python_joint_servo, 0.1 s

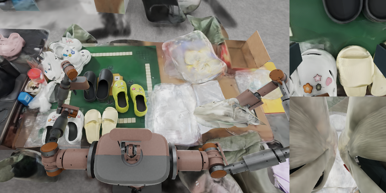R joints 66 32 -64 -78 -22 -107 12, 280 -557 992, -27 59 -76, 10 81 58, 43. L joints -143 -79 112 -108 -51 148 -53, 462 385 872, -2 0 -100, 2 -100 0, 78. Camera -141 -40 1900, 49 -1 -87, 1 -100 2
right.servo_j([1.157, 0.561, -1.117, -1.358, -0.385, -1.876, 0.205])
right.gripper.move(0.043)
left.servo_j([-2.499, -1.371, 1.960, -1.880, -0.898, 2.585, -0.920])
left.gripper.move(0.078)

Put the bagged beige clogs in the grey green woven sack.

right.servo_j([1.434, 0.546, -1.332, -1.455, -0.414, -1.948, 0.512])
right.gripper.move(0.000)
